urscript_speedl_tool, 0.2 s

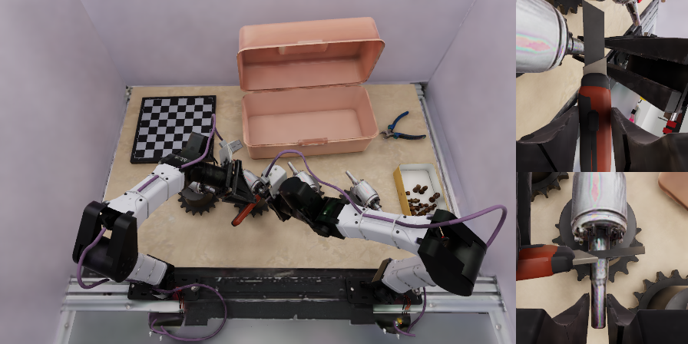R 20 880 370, -56 62 55, 68 -3 73, 16. L -46 831 359, 85 53 -4, 52 -84 -13, 31. Camera 977, -2 88 47, 100 3 0

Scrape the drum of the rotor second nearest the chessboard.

speedl(in_tool([0.000, 0.000, 0.000, 0.00, 0.00, 0.00]), a=5) # right
rq_move(255) # right
speedl(in_tool([0.003, 0.002, -0.001, 0.00, 0.00, 0.00]), a=5) # left
rq_move(255) # left
